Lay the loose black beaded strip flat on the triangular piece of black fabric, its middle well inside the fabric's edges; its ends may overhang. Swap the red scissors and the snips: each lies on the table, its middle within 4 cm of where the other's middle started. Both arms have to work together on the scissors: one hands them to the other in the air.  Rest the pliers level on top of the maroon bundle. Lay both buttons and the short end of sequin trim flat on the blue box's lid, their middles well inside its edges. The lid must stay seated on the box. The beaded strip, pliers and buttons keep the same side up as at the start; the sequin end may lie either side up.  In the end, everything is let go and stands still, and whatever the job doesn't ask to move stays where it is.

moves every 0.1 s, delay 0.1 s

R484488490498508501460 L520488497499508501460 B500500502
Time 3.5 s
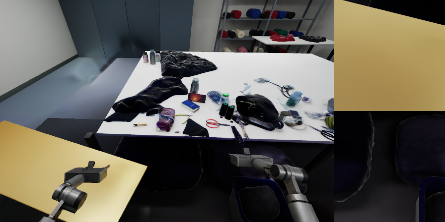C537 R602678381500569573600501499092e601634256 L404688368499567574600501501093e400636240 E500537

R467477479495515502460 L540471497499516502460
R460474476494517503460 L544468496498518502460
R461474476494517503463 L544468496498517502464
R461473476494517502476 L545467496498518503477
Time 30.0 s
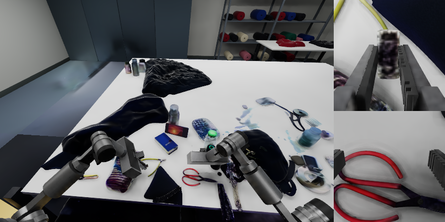C537 R547678350493592538600508501064e598629276 L473667350538590522538507408015e402625284 E500537

R553525423488505496500e538516455
R545517432490504495500e532510460
R535511447492502496500e525505469
R521505469496501498500e516502481
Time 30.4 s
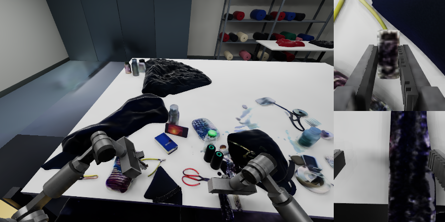C537 R566686321500597523600501494064e611635261 L473667350538590522538507408015e402625284 E500537

R508502488e506500493
R502501498
hold
hold
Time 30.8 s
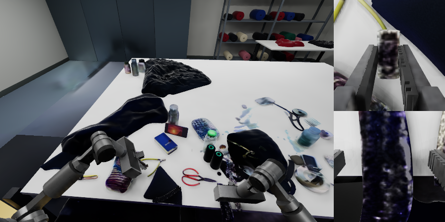C537 R568687318501598522600501494064e614635257 L473667350538590522538507408015e403625284 E500537

hold
L502500504501499499500e501500500
L506501516502496497500e504499502
L510502531502492495500e510497504
L513503543503488493500e515496506
L516503551505486492500e518495506
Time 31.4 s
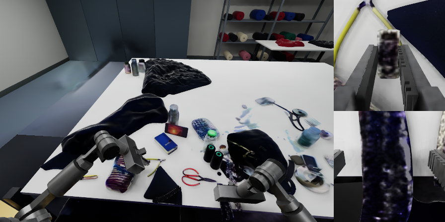C537 R568687318501598522600501494064e614635257 L478669364542585532551507414015e407624286 E500537

L516504555505485492500e521494507
L516505556506485491500e523492507
L515506553506486490500e524492506
L515508547506487491500e524491506
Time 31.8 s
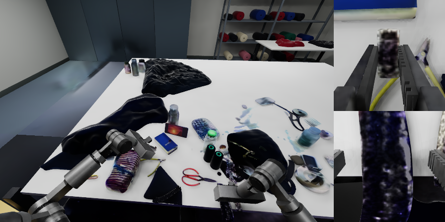C537 R568687318501598522600501494064e614635257 L484672388544576548570505429015e417621288 E500537

L516507540505488492500e523490506
L516507531505491492500e522490505
L516506523505494493500e519491504
L515505516503495495500e516491504
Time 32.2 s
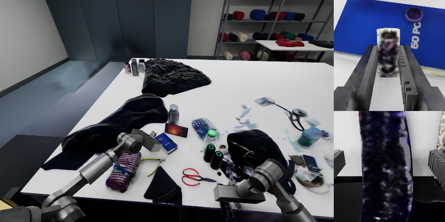C537 R568687318501598522600501494064e614635257 L491676400544568559579501439015e425618290 E500537

L513503510502497496500e513493503
L508501505502499497500e507496501
L503500502e502499500
hold
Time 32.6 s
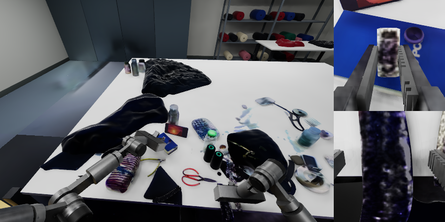C537 R568687318501598522600501494064e614635257 L494676403546565561580500440015e428616291 E500537

hold
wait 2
L501504501
L501507502
L502507502499500501500
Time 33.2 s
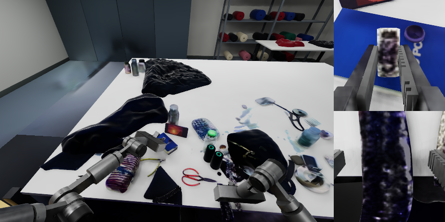C537 R568687318501598522600501494064e614635257 L494679403545565561580500440015e429615292 E500537

L502507502
L501505503
L501505502
L501502501500500500514
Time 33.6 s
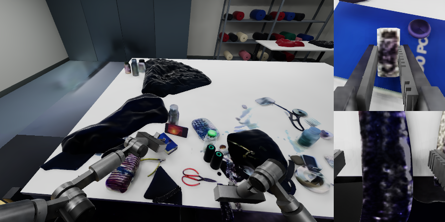C537 R568687318501598522600501494064e614635257 L494681404545566561580501440015e430613293 E500537

L500500500500500500512
L500499500500500500505
hold
hold
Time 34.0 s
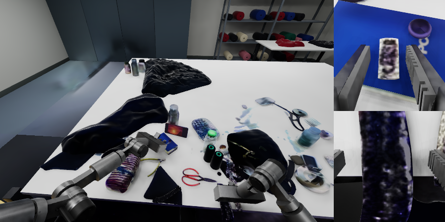C537 R568687318501598522600501494064e614635257 L494681404545566561580501440027e430613293 E500537

hold
L498492497
L496484494
L496475479497507503509
L494468466495513506509
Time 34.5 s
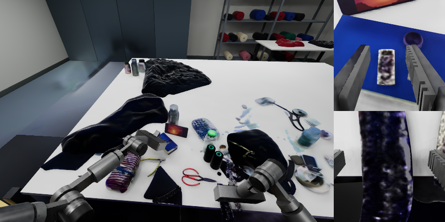C537 R568687318501598522600501494064e614635257 L494674400546568557577501437031e427616291 E500537

L496482479497508503500
L499496496
hold
hold
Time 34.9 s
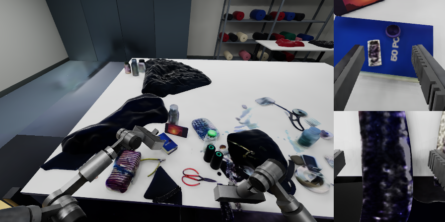C537 R568687318501598522600501494064e614635257 L493667395549569553573502431036e423618291 E500537

hold
L500506494499503502500e498499502
L499520479496510506500e493498504
L497533464493518509500e488498506
L495538455491522510500e486497507
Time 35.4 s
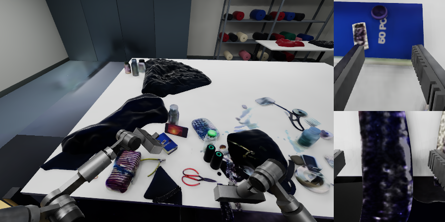C537 R568687318501598522600501494064e614635257 L493677386550576541561503421036e420618291 E500537

L493532457492520508500e486497506
L494519472495513504500e490499503
L497507490498504501500e496499501
L499501498
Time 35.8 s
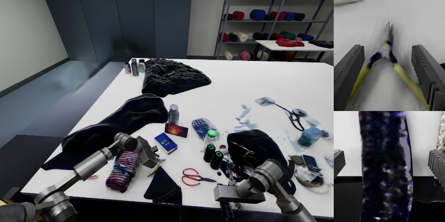C537 R568687318501598522600501494064e614635257 L490686373550583524543500410036e416617293 E500537

hold
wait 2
R499501500 L501501501
R499503500500499500500 L502502501
R500504501500498500500 L502502501
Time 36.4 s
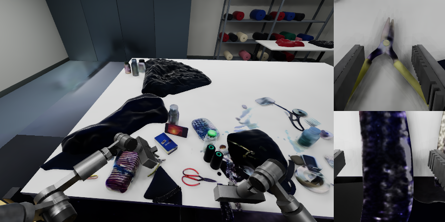C537 R568687318500597522600501494064e614635257 L490687373550583524544500410036e416617293 E500537

R500504501 L502503502
R500503501 L501502501
R500503501500499500500 L501501501
R500504501500498500500 L502502501
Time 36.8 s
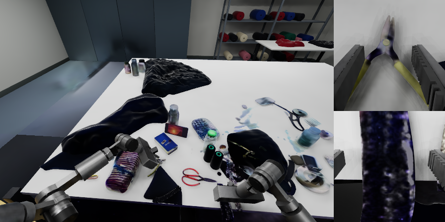C537 R568688319500597522600501496064e615635257 L490689374550583524544500410036e417617294 E500537

R500504501 L503503501
R500504500499499500500 L502503501
R500503500 L501501501
R500503501500499500500 L501501501
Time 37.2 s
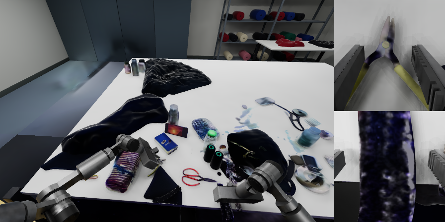C537 R568690318500598521600501497064e615635257 L491690374550583524544500410036e418616294 E500537

R499504501 L502502501
R500504501500498500500 L502503501
R500504501 L502503501
R500503500
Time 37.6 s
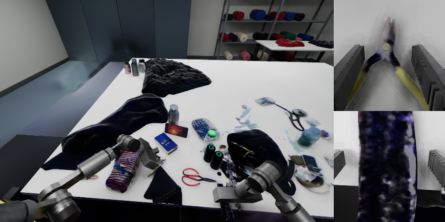C537 R568692319499598521600501500064e615635256 L492691374550583524544500410036e419616294 E500537

R500503500
R500503500
R500502500
R500502500
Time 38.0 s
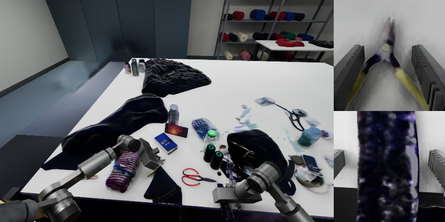C537 R568693319499598521600501500064e616635256 L492691374550583524544500410036e419615294 E500537

R500503500
R500500500
R500500500
R500500499
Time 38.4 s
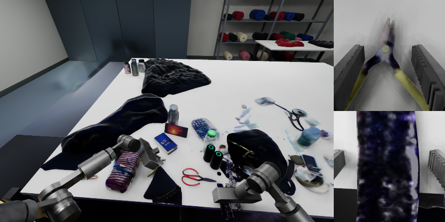C537 R568693319499598522600501500064e616635256 L492691374550583524544500410036e419615294 E500537

R500499499
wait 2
R500501500 L501503500
R501501501 L502505500
L501503500
hold
R500501500500500500466 L500500500500499501464
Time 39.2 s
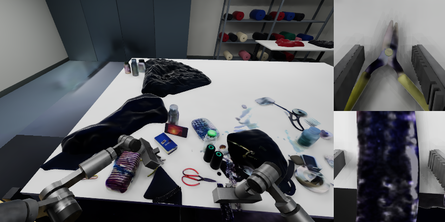C537 R568693319499598522600501500059e616635256 L492691375550583525544500410030e420615295 E500537

R500501500500500500466 L500500500500499501464
R500500499500500500476 L500500500500500500475
R498501497500499500487 L500500500500500500488
R499499499500500500487 L500499500500500500489
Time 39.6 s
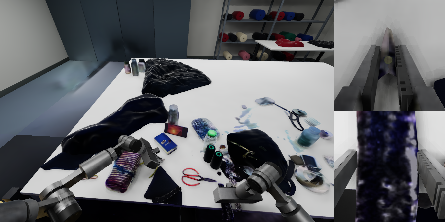C537 R569693319499598522600501500044e616635256 L493691375550583525544501410012e420615295 E500537

R500500500500500500487 L500500500500500500489
L500500500500500500489
R500492500 L507491500
R500483500 L513484499
R492481502 L509475499
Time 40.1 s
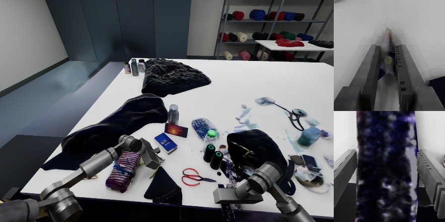C537 R569690318500598521600500500044e615635257 L495689374550583524544499410011e420615295 E500537

R484482504 L502468500
R482482505 L499466500
R482481506500501500490 L499467500
R489489504 L500482500
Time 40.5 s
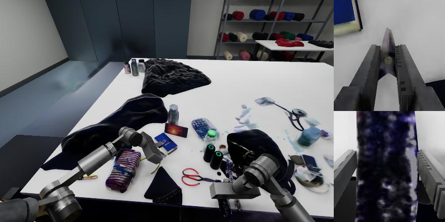C537 R562682320500598521600501499044e611634263 L497675374550583524544499410011e419614296 E500537

R497497501 L500496500
hold
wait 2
L501498500e502501499
L503492500502498499490e506506493
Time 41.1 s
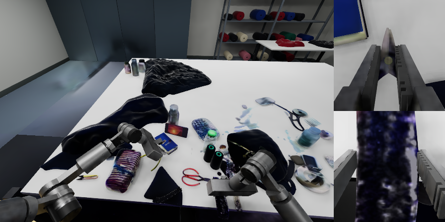C537 R560680321499598522600501499044e608634265 L496673375550583525544500410011e420614295 E500537

L504486501503496497490e510513485
L500482502504493496490e515517479
L489480504504488496490e519520472
L474483505503484497490e522520468
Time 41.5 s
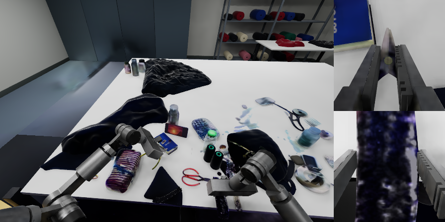C537 R560680321499598522600501499044e608634265 L495665376550579536554503416011e425620287 E500537

L456488503501480498490e522518465
L440496498499476499490e522516463
L429506491497474500490e522513463
L426513482494475501490e520509466
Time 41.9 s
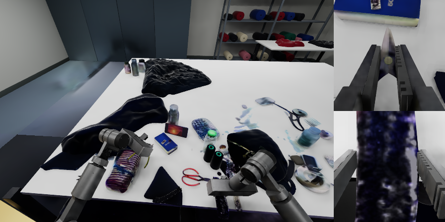C537 R560680321499598522600501499044e608634265 L466663375534579552583502444011e435627271 E500537

L432516476493477502490e517505472
L447515476494482502490e513504478
L468510483496490501490e507502486
L488504493499496500490e503501494
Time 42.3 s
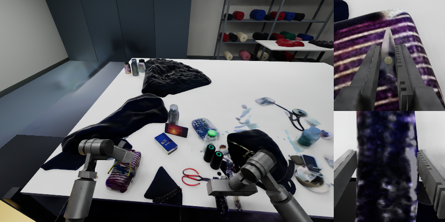C537 R560680321499598522600501499044e608634265 L446668367520583551593500463011e440629263 E500537

L499501499
hold
hold
hold
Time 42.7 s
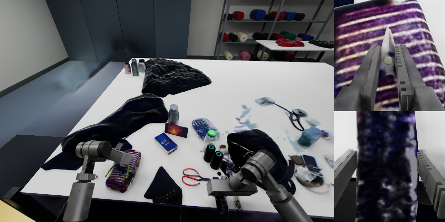C537 R560680321499598522600501499044e607634265 L446668367520583551593500464011e440629262 E500537

R497501501e498500501
R489502505499501501490e493499505
R479504510499502503490e486498510
R467505513498503504490e478497514
R459506514498503503490e471495519
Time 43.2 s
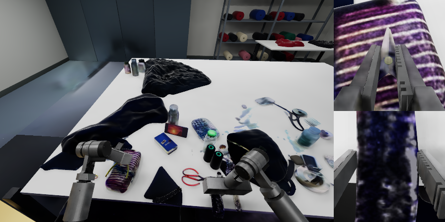C537 R552683324497598519600504496044e602633269 L446668367520583551593500464011e440629262 E500537

R452505516498503503490e466492521
R448505516497504503490e462489522
R445504515498504502490e460486521
R445502512499503501490e458483520
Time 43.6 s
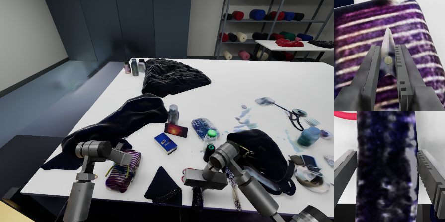C537 R528686331494599515599507488044e584627279 L446668367520583551593500464011e440629262 E500537

R447501510499503500490e458481517
R450501509500503499490e458478515
R455500507502502498490e461478512
R462498506502502497490e463478509
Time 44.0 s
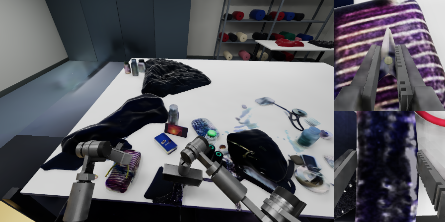C537 R509687335497599516599506484044e569620284 L446668367520583551593500464011e440629262 E500537

R469498505502502496490e466478506
R475498504503502497490e472481503
R480497503503502497490e478485501
R486498502503501498490e483488500
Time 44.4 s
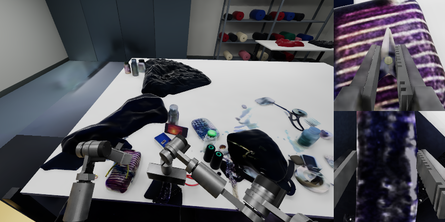C537 R497686337503598520598501481044e557612286 L446668367520583551593500464011e440629262 E500537

R492498502e492494500
R498499500e496497500
hold
hold
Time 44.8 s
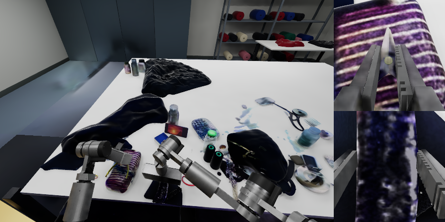C537 R496686337503598521598501481044e554610286 L446668367520583551593500464011e440629262 E500537

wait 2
R500504501500501499490 L500503501
R500508501 L500507501
R500509501 L501509501
R500508501 L501509502e488505500
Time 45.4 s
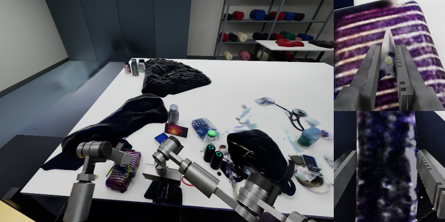C537 R497688338504598521598500479044e553610286 L447670367520583552593500464011e439630262 E500537

R501507500 L500507502e486506501
R500505500 L499505501
R500502500500500500518 L500503500500501501525
R500500500500500500518 L500501500500501501525
